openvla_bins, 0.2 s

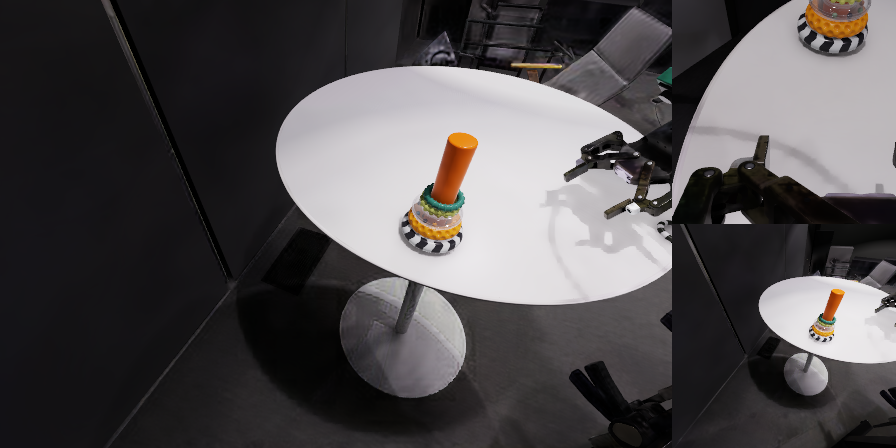R 408 -46 531, -79 53 31, -22 -72 66, 88. Camera 431, 0 -69 -73

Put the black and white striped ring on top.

148 131 131 128 128 128 255
